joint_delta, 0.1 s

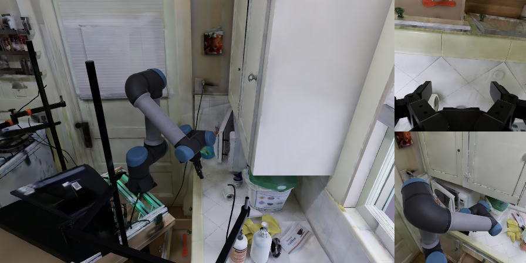R joints -257 -87 123 41 79 -37, 244 -251 113, 24 -18 -95, 63 78 1, 85. Camera -518 -1015 969, 61 63 -48, 72 -69 0

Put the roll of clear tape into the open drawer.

R435541424522446409501
